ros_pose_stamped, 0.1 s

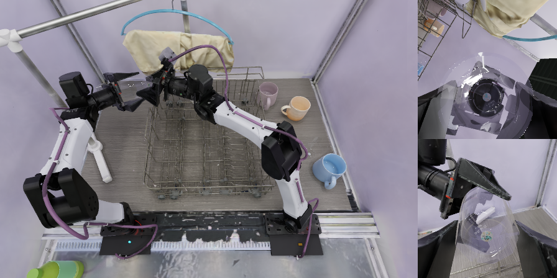R 385 207 347, 24 96 16, 97 -23 -9, 71. L 399 235 328, 69 -69 -22, 49 22 85, 80. Camera -112 -6 856, 50 1 -87, -1 -100 -1
right_pose: {position: {x: 0.3855, y: 0.2073, z: 0.3469}, orientation: {x: -0.528, y: -0.375, z: -0.580, w: 0.494}}
right_gripper: {position: 0.0714}
left_pose: {position: {x: 0.3988, y: 0.2345, z: 0.3283}, orientation: {x: 0.619, y: 0.477, z: 0.084, w: 0.619}}
left_gripper: {position: 0.0797}

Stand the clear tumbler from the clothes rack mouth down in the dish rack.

right_gripper: {position: 0.0303}
left_pose: {position: {x: 0.3987, y: 0.2345, z: 0.3283}, orientation: {x: 0.619, y: 0.476, z: 0.084, w: 0.619}}
left_gripper: {position: 0.0432}
